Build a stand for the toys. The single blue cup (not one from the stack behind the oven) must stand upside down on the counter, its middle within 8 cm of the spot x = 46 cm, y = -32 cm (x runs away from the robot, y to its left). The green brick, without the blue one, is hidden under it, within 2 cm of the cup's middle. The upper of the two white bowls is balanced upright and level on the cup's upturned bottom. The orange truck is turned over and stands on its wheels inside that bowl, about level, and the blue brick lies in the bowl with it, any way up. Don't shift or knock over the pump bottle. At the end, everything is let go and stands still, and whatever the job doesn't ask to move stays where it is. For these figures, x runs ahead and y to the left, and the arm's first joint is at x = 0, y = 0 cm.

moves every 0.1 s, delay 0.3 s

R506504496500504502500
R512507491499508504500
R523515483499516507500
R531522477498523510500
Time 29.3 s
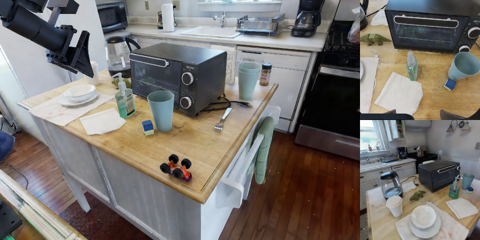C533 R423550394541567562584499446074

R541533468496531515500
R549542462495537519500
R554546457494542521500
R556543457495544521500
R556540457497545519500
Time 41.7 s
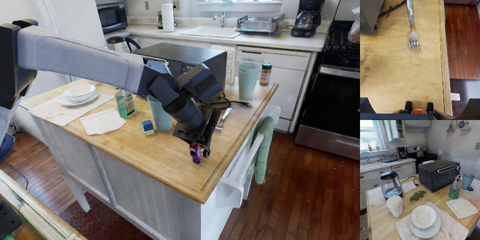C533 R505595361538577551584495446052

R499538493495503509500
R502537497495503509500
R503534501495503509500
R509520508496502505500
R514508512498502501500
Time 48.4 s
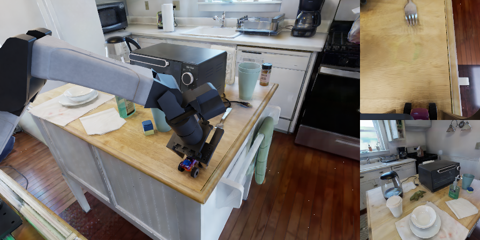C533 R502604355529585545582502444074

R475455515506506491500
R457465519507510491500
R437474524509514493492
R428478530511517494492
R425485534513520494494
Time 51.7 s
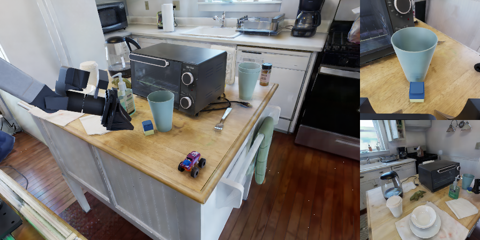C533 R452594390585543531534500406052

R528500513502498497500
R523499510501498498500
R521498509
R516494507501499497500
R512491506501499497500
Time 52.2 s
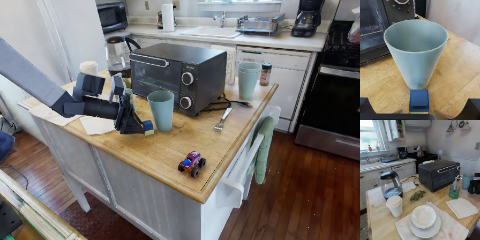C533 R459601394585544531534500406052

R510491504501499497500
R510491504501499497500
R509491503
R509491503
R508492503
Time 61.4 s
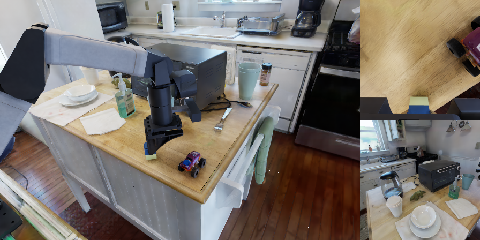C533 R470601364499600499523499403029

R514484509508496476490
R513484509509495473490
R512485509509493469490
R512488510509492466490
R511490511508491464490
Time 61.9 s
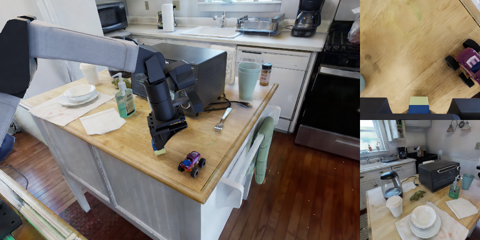C533 R477599367519598508523503403029

R509493509507492465490
R508496507506493466490
R506498506506493468490
R504500504504494472490
R502500504503494475490
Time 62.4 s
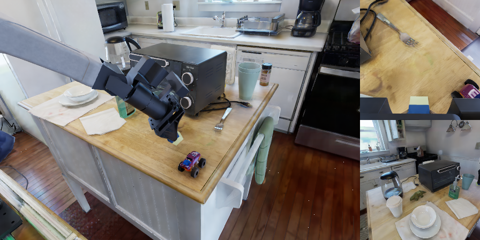C533 R488595374565569530534508406029

R501502504502495479490
R498513504500495485490
R494527502498496493490
R492531502497497497490
R492527502497497499490
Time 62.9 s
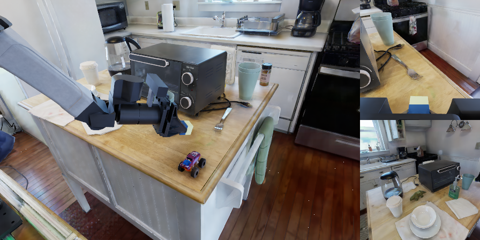C533 R495590377587529541541504409029

R492523502497497500490
R492516502497497500490
R491511501497498501490
R491507501497498501490
R492505501497498500490
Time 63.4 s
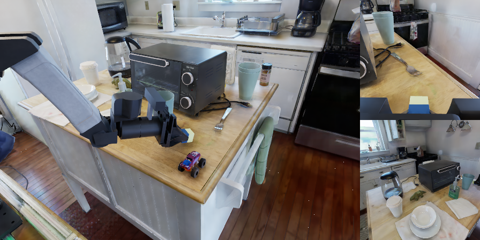C533 R495598378588524542542503409029

R492505502497498500490
R492505501497498500490
R494503501
R497500501
R499498501
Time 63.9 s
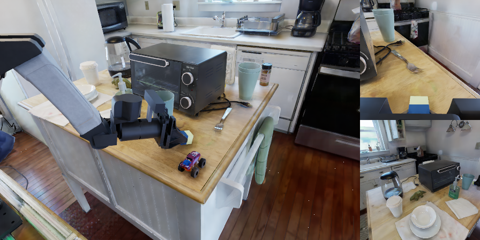C533 R494600378587525542543502410029

R499498501
hold
hold
hold
hold
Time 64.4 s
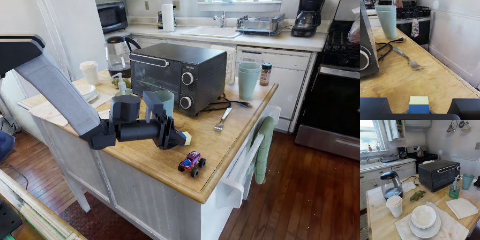C533 R493601378587525543544500410029

hold
R498503499
R496506498
R495511498
R494515497
R494520497
R492525496499500503490
R491524495499500504490
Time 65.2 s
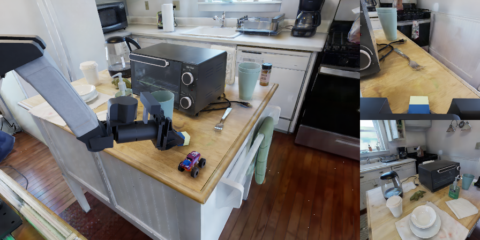C533 R492601378587523543544500410029

R488526494498500505490
R487526493498500506490
R486525493497500506490
R486524492496500509490
R487521493495500510490
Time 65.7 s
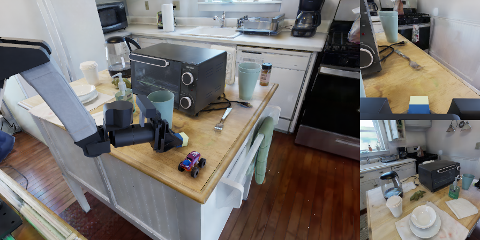C533 R490601377588519544544500410029

R486520492494500514490
R486520492492500517490
R487518493492500517490
R490516494493500516490
R487514493494501513490
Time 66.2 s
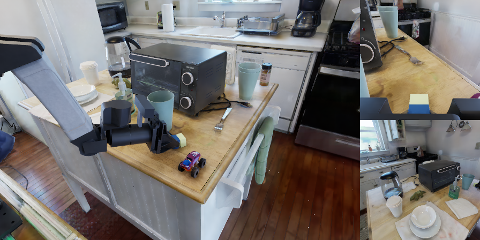C533 R488602376587526543544500410029

R484513491496501510490
R482508490497501507490
R481503489498501506490
R484494490498501505490
R488485493499501503490
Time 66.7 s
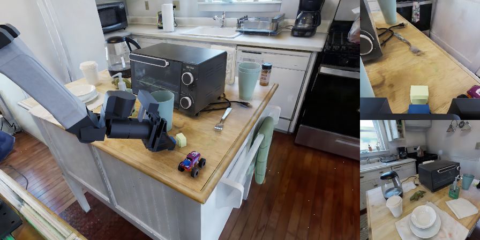C533 R484602374582540541545500411029

R494480496
R499476498
R501481499
R503487500
R503491500
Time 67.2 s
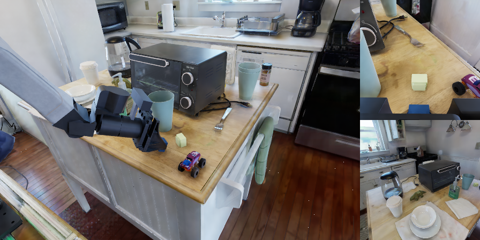C533 R479600371579546540545500411029

R503492500
R503492500
R503492500
R504491500
R504492500
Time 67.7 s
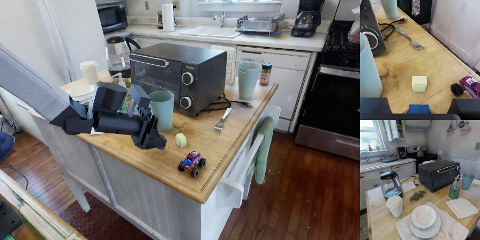C533 R478598371580546540545500411029

R504494501
R504496501
R503496501
R503496501
R503496501
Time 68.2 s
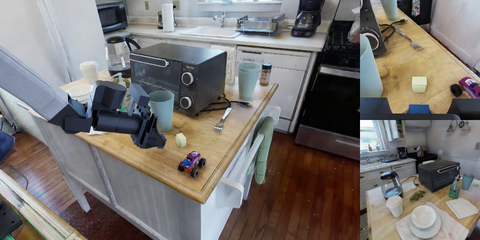C533 R478597371580545540545500411029

R502497501
hold
hold
hold
R497501499498501504490
R494502499497502508490
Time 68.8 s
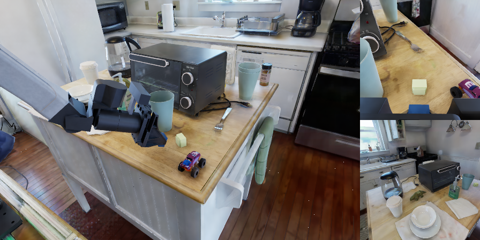C533 R479596371580544540544500410029

R491501498496504513490
R490499498494506516490
R486499498492508521490
R485500497491510525490
R485501497491510525490
R488506498491511524490
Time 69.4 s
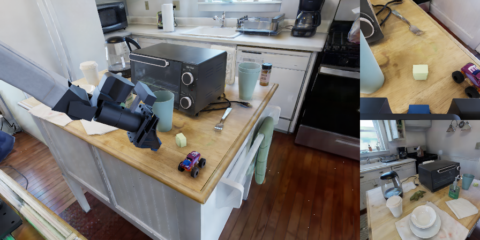C533 R473599370568565533542502409029

R487515498491509522490
R487519498491508520490
R491521498493506515490
R495523499494505511490
R496525498496503508490
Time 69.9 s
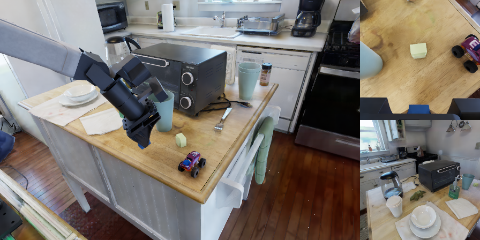C533 R465597368543589516531502405029

R497527498496502505490
R497522498497501504490
R497519498497501503490
R496518497497500503490
R496518497497500503490
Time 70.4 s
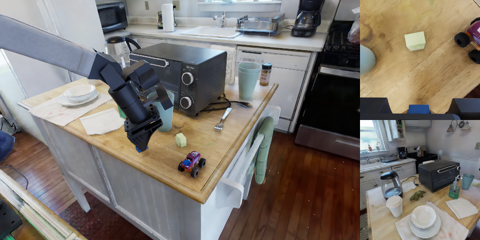C533 R464601368534593511526502403029

R496518497496500504490
R495518496496500504490
R496515496497500503490
R497509497
R497505498
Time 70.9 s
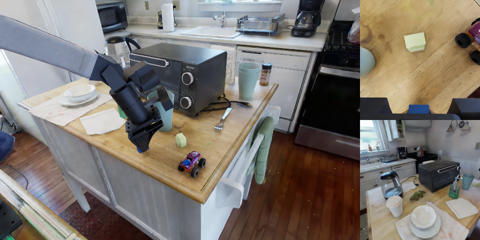C533 R464602368534594511526502403029

R496505497
R496505498
R497504499
R498502499
hold
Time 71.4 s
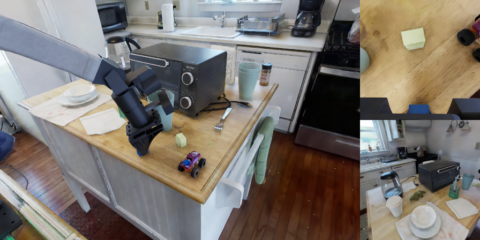C533 R464605368533594509525500403029

hold
hold
R500500500500500500522
R500500500500500500522
R500500500500500500518
hold
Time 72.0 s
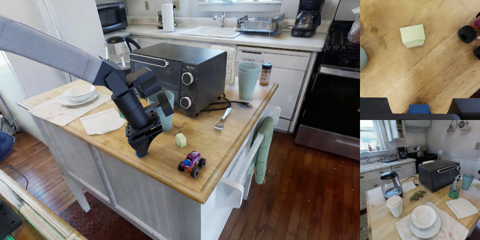C533 R463605367532594508525500403030

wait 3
R497493500
R493486499
R485478497501500497507
R480468495502500494507
R478464496505500488521
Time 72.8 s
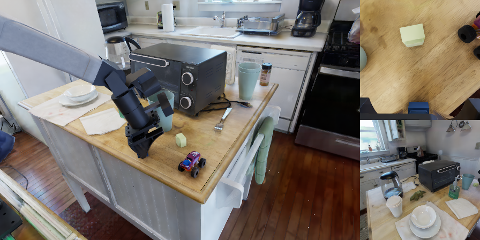C533 R463606367531595508526500403051

R479465498506500483516
R486471505508497480508
R494475511509495478500
R506477520512491474500
R511479525513487471500
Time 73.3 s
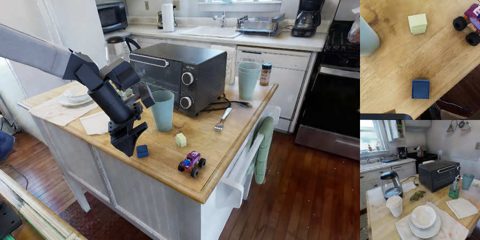C533 R454598366541590513528501404075

R512487527513485470500
R510495527511483470500
R505505524508483475500
R503513522506484478500
R500521519503486484500
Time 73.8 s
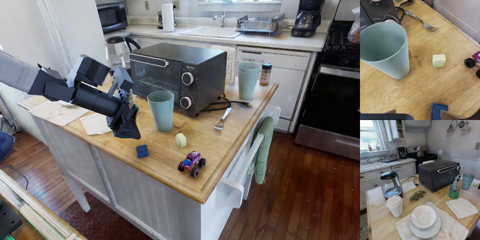C533 R459590378571559538542508409074

R497524516500487488500
R497517512499489491500
R498511511500491493500
R497506507499493496500
R497504505499495499500
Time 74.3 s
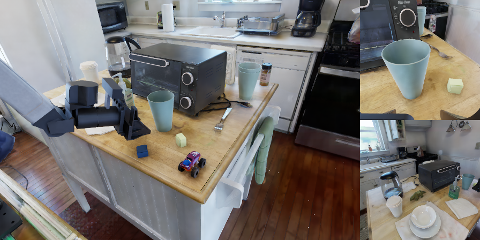C533 R463594386579529555556503417074

R497500504499496499500
R498498504499497499500
R499499503499497499500
R499499503
R499499503
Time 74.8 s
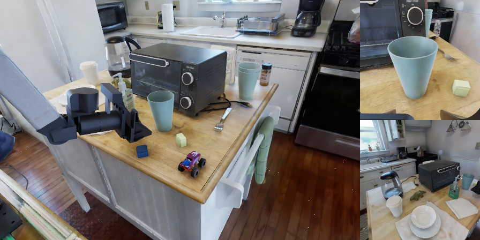C533 R462596388577525558560501420074

R500499502
hold
hold
hold
hold
